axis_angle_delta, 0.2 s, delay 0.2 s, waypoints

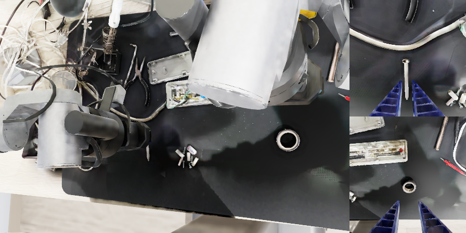R 262 -168 165, 0 0 -100, 1 -100 0, 31. L 194 150 19, 0 -1 -100, 13 -99 1, 18. Camera 179 -209 696, 10 38 -92, 3 -92 -38

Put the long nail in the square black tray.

right position: 0.0 0.0 0.0; rotation: 0.21 -0.88 -0.42 0.1; gripper: 3.0
left position: -0.1 0.1 -0.6; rotation: 0.10 0.22 -0.97 0.6; gripper: 0.4
